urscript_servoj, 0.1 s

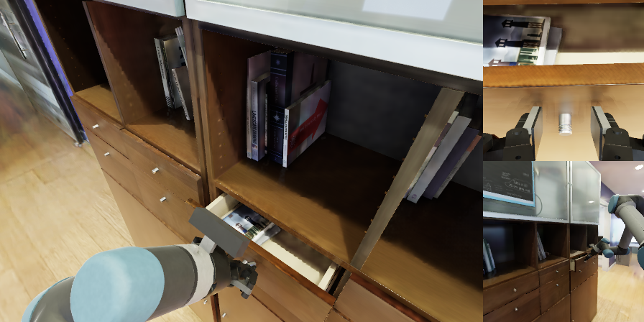R joints -228 -41 104 -185 -60 -38, 660 -342 -37, 68 0 -74, 0 -100 0, 36. Camera 458 -510 430, 59 49 -64, 64 -77 0
servoj([-3.9735, -0.7112, 1.8109, -3.2227, -1.0442, -0.6719])
rq_move(146)

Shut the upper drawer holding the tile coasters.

servoj([-3.9457, -0.6769, 1.7467, -3.2303, -1.0455, -0.6356])
